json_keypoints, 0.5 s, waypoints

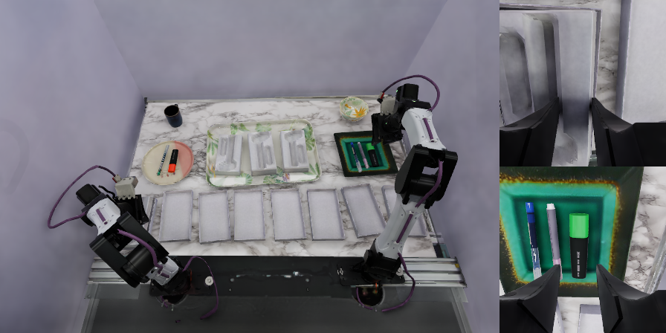R 446 -423 98, 40 1 -92, 2 -100 0, 39. L 211 453 45, 47 -15 -87, -2 -99 16, 35. Camera -151 58 962, 51 1 -86, -4 -100 -3
{"right": {"points": [397.9, -424.7, 208.1, 445.6, -393.9, 98.4, 446.8, -452.7, 98.2]}, "left": {"points": [155.3, 470.6, 149.9, 210.8, 426.1, 49.4, 211.7, 480.2, 40.9]}}

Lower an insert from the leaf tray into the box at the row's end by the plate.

{"right": {"points": [397.8, -424.7, 208.2, 445.7, -393.7, 98.6, 446.8, -453.0, 98.4]}, "left": {"points": [150.8, 473.4, 149.7, 207.0, 431.9, 46.5, 207.6, 499.0, 41.8]}}
